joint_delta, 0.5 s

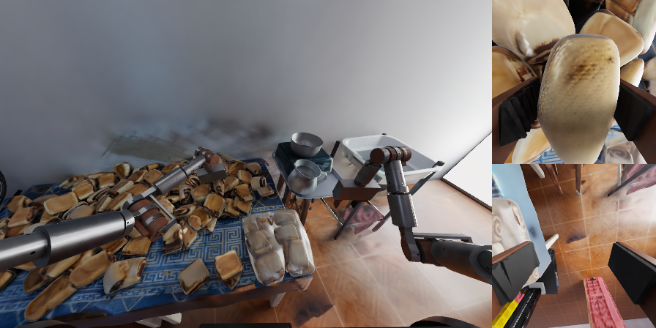R joints -67 61 105 -105 29 131 8, 590 -457 213, 4 0 -100, -3 -100 0, 72. L joints -140 -100 115 -43 -10 74 -48, 803 161 140, 27 -13 -95, 16 -97 18, 59. Torso joints 562. Base. Camera 150 -1 814, 77 -1 -63, -1 -100 0

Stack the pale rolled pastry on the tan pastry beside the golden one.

L506512513466493519494487 B500500500
